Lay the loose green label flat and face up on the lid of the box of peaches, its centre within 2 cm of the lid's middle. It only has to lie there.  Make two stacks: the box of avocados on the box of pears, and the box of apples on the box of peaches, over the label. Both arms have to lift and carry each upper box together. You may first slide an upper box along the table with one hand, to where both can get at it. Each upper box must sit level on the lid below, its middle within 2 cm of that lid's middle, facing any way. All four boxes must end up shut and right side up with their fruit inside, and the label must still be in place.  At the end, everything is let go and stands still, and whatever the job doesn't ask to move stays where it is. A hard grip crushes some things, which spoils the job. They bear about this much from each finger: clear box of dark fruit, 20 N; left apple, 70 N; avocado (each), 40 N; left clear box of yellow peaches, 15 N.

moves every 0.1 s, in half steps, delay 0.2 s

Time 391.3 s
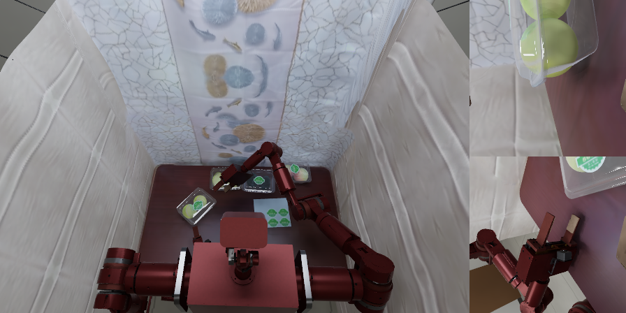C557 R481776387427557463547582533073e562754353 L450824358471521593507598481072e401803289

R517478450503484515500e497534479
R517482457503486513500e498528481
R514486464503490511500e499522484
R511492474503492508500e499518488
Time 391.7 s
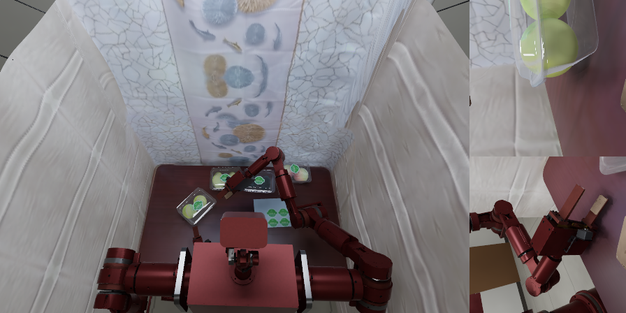C557 R485771377426549455532586540073e562762348 L450824358471521593507598481072e401803289

R507496486502496505500e501508494
R503498495e501504498
hold
hold
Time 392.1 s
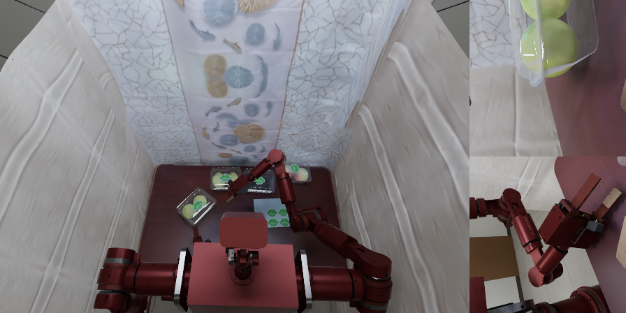C557 R486769373425546453527586543073e562764346 L450824358471521593507598481072e401803289

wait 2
R499502502e500498500
R494512508499506497500e503502499
R487524516496512494500e505510496
R483538525496518494500e506516492
R481548533497526492500e507524486
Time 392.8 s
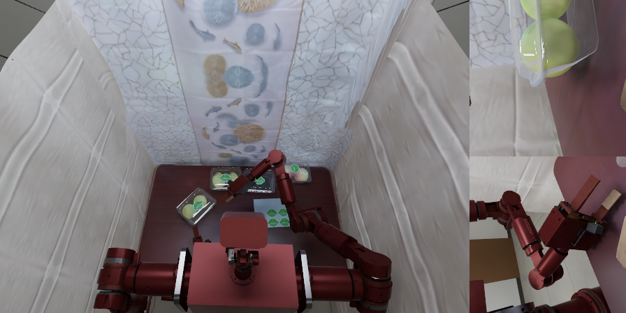C557 R485771375424547456530586541073e562766345 L450824358471521593507598481072e401803289

R478560538497530489500e509528482
R478570543495534488500e513530480
R480576548494538490500e515536476
R483582550496540491500e515538471
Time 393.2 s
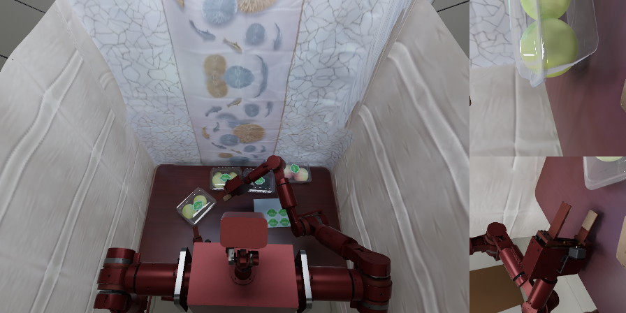C557 R479786384419552474546585527073e565772341 L450824358471521593507598481072e401803289

R487586552498542490500e515540467
R492588552498544490500e518540464
R495588549499544493500e519542463
R501586546500544496500e520542456
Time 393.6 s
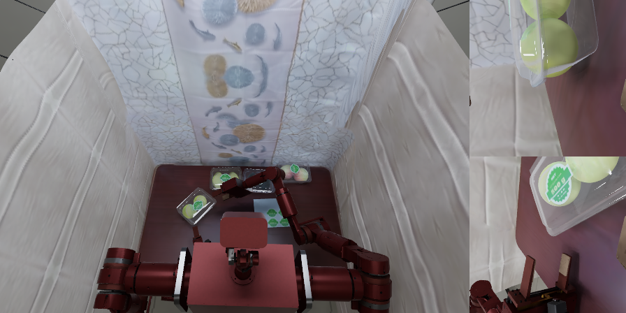C557 R477804395418558500557581508073e568780334 L450824358471521593507598481072e401803289

R506580541501544498500e519542454
R507572535504544502500e521540450
R509564527505542503500e522538448
R512554520506538505500e522536448
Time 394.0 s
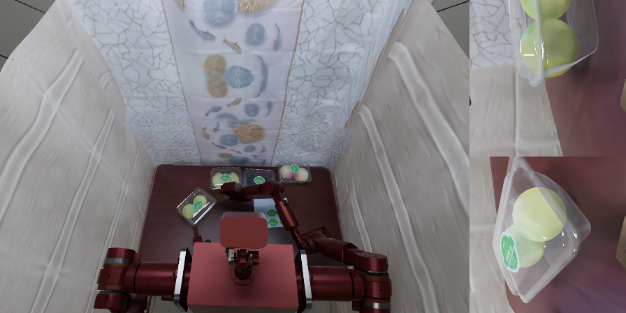C557 R477818404422558524558581492073e572788326 L450824358471521593507598481072e401803289

R512544511509536509500e523534447
R513534502510534512500e521530446
R510524494509530513500e520526447
R508514488510526516500e519522449
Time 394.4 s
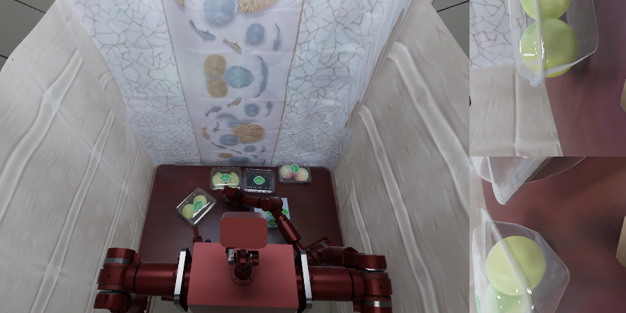C557 R480827407429549550546586480073e577795314 L450824358471521593507598481072e401803289

R507506481509522518500e519520449
R508500475509520518500e517518453
R506494474509518518500e518514455
R504490471509514518500e516512461
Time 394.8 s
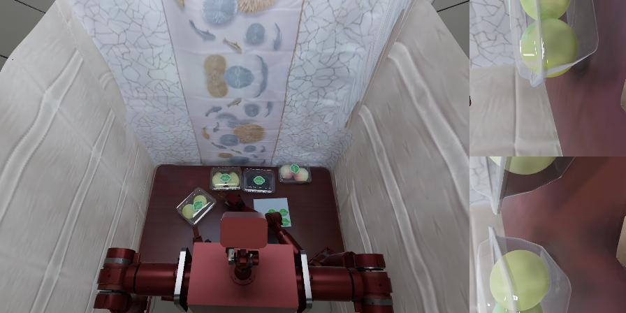C557 R481828403433538564532592479073e580799305 L450824358471521593507598481072e401803289

R504488471508510515500e514510464
R504490475506508514500e511508470
R502490479505506512500e507506477
R502492483503504508500e506504483
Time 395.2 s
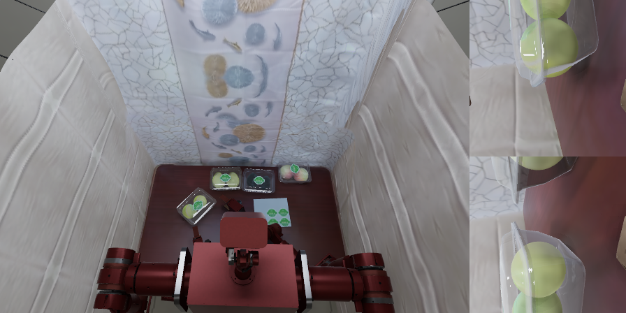C557 R482824397435524572518597483073e583801298 L450824358471521593507598481072e401803289

R501496489e505502491
Re501500498
hold
hold
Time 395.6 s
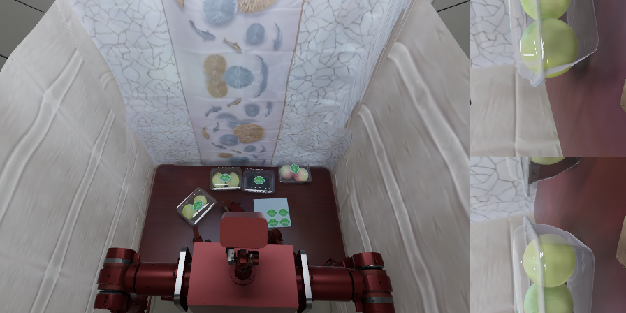C557 R482824396435522573515598484073e584802295 L450824358471521593507598481072e401803289

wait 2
R491498509502500501495 L498502508498500499495
R484498519502500501495 L495502513498500499495
R480494521500500500490 L495502513500502500490
R479494519499500502490 L495502513500502500490
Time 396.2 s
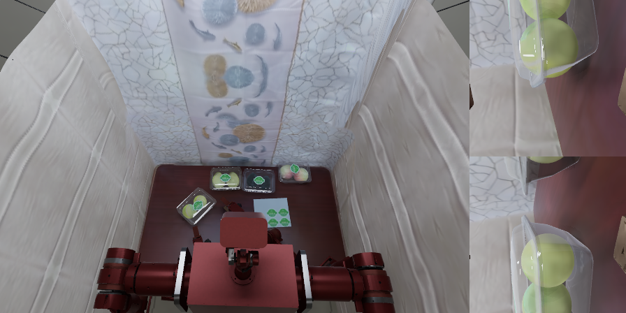C557 R481824397435522573515598484069e583801297 L450824360471521593507598480069e400803290

R480498517499500502490 L495500513500500500490
R479498519502500501493 L495500513500500500493
R478498520 L495500515
R478500520 L493500514
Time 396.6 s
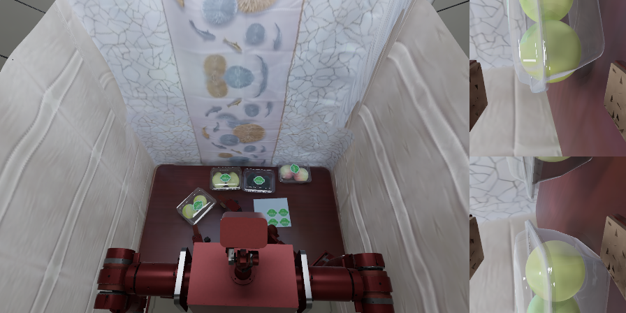C557 R476824401435521573515598484055e579799303 L449824363472521594507598480054e399803291

R487498512 L496500507
R487498512 L498500508
R483502516 L495500513
R479500519 L495500515
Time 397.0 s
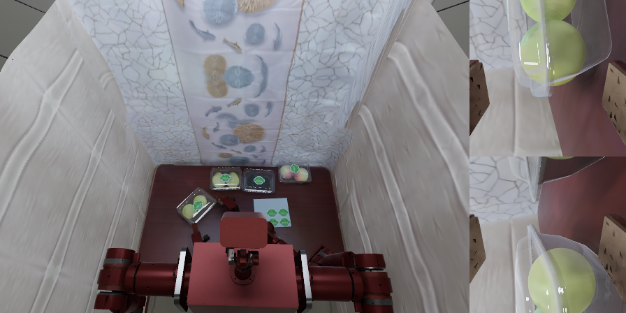C557 R473824404435521573515598484055e577797308 L448824364472521594507598480054e398803292

R477500518 L494502512500502500500
R487498512 L496500507
R487498500 L495500511
R482502491 L494500517
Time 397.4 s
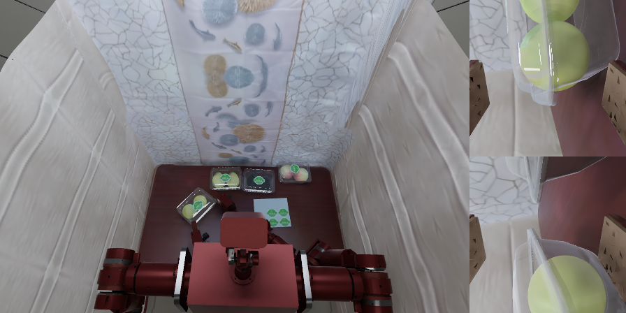C557 R469824407435521573514598484055e574795311 L447825367472521594507598480054e397803294

R481504488 L493500519
R488502492 L496500512
R496500498500500500495 L498500504500502500495
R500500500500500500495 L500500500500502500495
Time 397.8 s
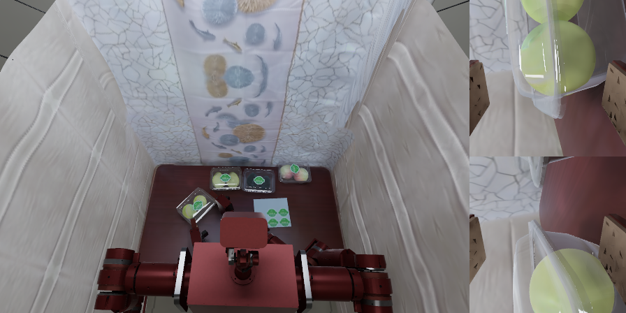C557 R466824406435521573514598485055e572794311 L446824370472521594507598480054e396802295

R500500500500500500490 L500500500500500500490
R500500500500500500490 L500500500500500500490
R500500500500500500490 L500500500500500500490
R500500500500500500490 L500500500500500500490
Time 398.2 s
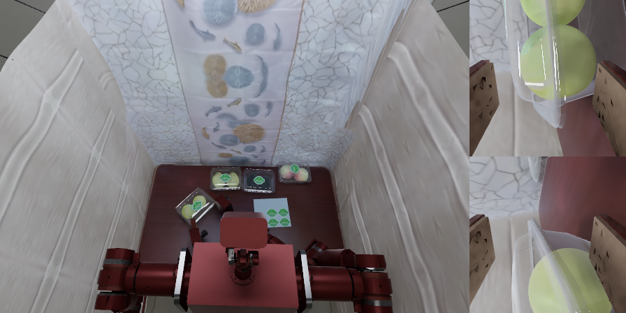C557 R466824405435521573514598484040e571794311 L446825370473521594507598480039e395802295

R500500500500500500490 L500500500500500500490
R500500500500500500490 L500500500500500500490
R500500500500500500490 L500500500500500500490
R500500500500500500490 L500500500500500500490
